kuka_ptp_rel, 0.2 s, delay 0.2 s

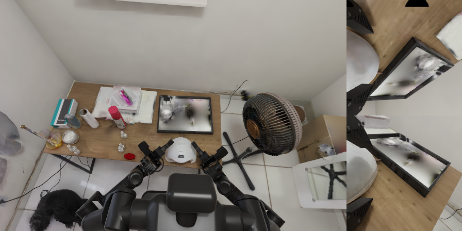R joints 13 -39 33 -134 -88 -11 -49, 394 -96 61, 72 31 -62, -36 -60 -72, 108. L joints 12 42 -28 -132 95 1 44, 404 91 59, 67 -40 -63, 28 -65 71, 108. Camera 32 58 1183, 46 1 -89, 5 -100 2

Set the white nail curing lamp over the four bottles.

R: PTP_REL {A1 1.65, A2 -0.86, A3 -3.16, A4 -2.42, A5 -2.24, A6 0.90, A7 -0.24}
L: PTP_REL {A1 0.84, A2 1.10, A3 2.77, A4 -1.99, A5 2.50, A6 0.88, A7 0.98}
